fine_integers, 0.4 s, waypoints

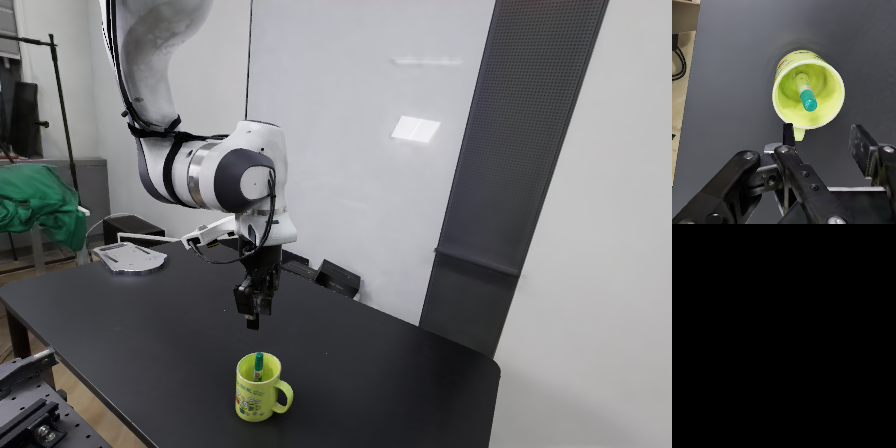R 406 -25 212, 1 -5 -100, 97 25 0, 45. Camera -14 -370 573, 85 43 -29, 48 -87 13
40592,-2458,21168,18991,24543,-524,4538

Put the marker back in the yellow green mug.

40731,-2555,21016,18998,24527,-513,4618
